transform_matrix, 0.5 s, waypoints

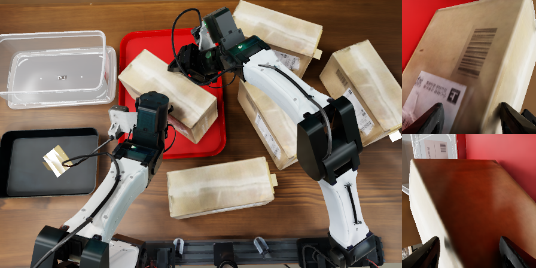R 452 126 143, 13 76 -64, -3 -64 -76, 50. L 370 191 140, 77 8 -63, 63 0 78, 47. Camera 34 67 920, 30 1 -95, -4 -100 -2
right matrix: 0.992 -0.030 0.126 0.452 -0.116 -0.644 0.756 0.126 0.059 -0.764 -0.642 0.143; gripper: 0.050
left matrix: -0.060 0.631 0.774 0.370 0.997 0.003 0.075 0.191 0.045 0.776 -0.629 0.140; gripper: 0.047

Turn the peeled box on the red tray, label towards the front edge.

right matrix: 0.998 -0.017 0.067 0.444 -0.062 -0.624 0.779 0.136 0.029 -0.781 -0.623 0.134; gripper: 0.051
left matrix: -0.094 0.624 0.776 0.365 0.994 0.011 0.111 0.200 0.061 0.781 -0.621 0.136
